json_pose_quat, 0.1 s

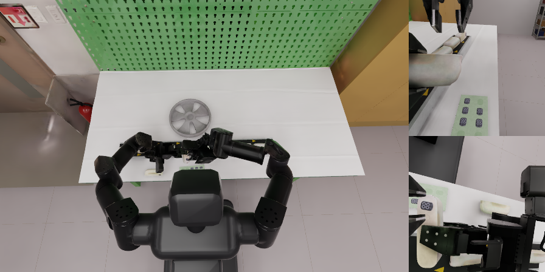R 389 46 199, -10 50 -86, 98 20 0, 20. L 427 88 143, 3 -87 -49, -9 49 -87, 39. Camera -23 -20 1427, 40 -1 -92, 0 -100 1
{"right": {"position": [0.389, 0.046, 0.199], "rotation": [0.204, -0.612, -0.746, -0.166], "gripper": 0.020}, "left": {"position": [0.427, 0.088, 0.143], "rotation": [0.011, 0.048, -0.862, 0.504], "gripper": 0.039}}

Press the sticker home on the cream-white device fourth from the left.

{"right": {"position": [0.389, 0.047, 0.195], "rotation": [0.204, -0.632, -0.730, -0.161]}, "left": {"gripper": 0.000}}
